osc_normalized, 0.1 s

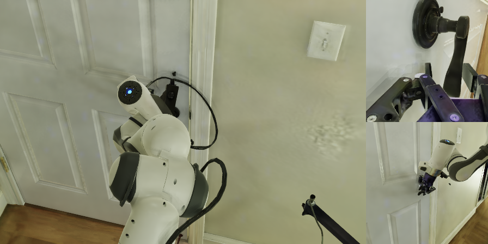R 806 122 100, 50 -1 -86, -86 2 -50, 46. Camera -355 -215 1538, 62 12 -77, 19 -98 0

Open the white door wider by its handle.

[-0.040, 0.002, 0.077, 0.003, 0.002, 0.003, -0.09]
